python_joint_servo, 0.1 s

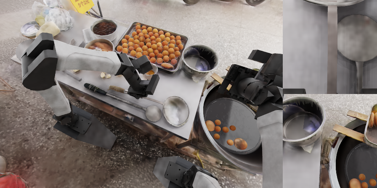R joints 1 73 71 -42 0 1, 336 -298 513, 72 1 -69, 1 -100 -1, 73. L joints -40 103 68 -38 20 43, 251 55 328, -2 -43 -90, -100 -5 4, 17. Camera -13 -90 946, 41 19 -89, 42 -91 0
right.servo_j([0.017, 1.274, 1.241, -0.726, -0.004, 0.015])
right.gripper.move(0.073)
left.servo_j([-0.706, 1.802, 1.187, -0.671, 0.341, 0.755])
left.gripper.move(0.017)

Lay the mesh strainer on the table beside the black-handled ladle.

left.servo_j([-0.701, 1.820, 1.214, -0.640, 0.361, 0.763])
left.gripper.move(0.003)
